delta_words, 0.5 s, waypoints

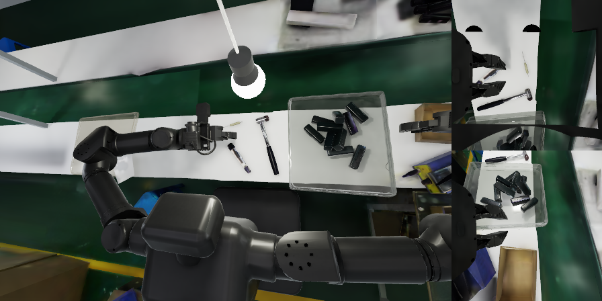R 414 839 202, -24 96 16, 97 25 -5, 36. L -227 857 224, 23 96 15, 97 -22 -7, 35. Camera 972, -27 95 18, 96 28 0

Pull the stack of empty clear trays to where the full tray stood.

R up 1 tipaway 0 open 1 L left 186 down 1 tipaway 3 cw 3 tipleft 11 open 1
